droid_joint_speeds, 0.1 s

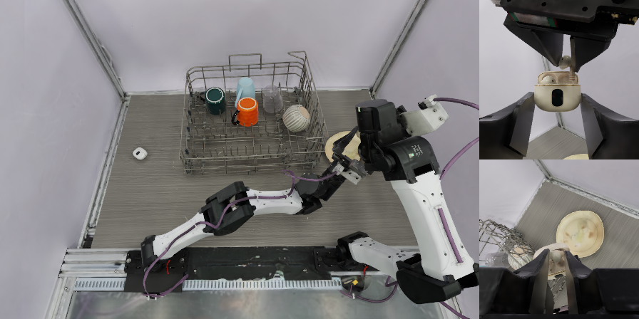R joints 20 61 87 -67 54 63, 255 -342 367, 69 -61 -39, -72 -55 -42, 21. L joints -73 147 116 73 -19 34, 259 -315 321, 51 -58 64, -59 -78 -23, 54. Camera -172 10 941, 51 2 -86, -1 -100 -3

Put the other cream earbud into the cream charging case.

[-0.01, 0.00, 0.01, 0.01, 0.00, -0.01, 0.83, 0.00, 0.00, 0.00, 0.00, 0.00, 0.00, 0.52]
